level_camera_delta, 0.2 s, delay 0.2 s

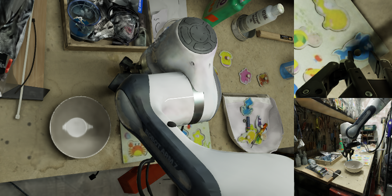R 336 688 159, 15 99 -5, -80 16 58, 33. Camera 715, 47 87 16, 88 -48 0

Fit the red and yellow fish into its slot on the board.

R544463508498490502512
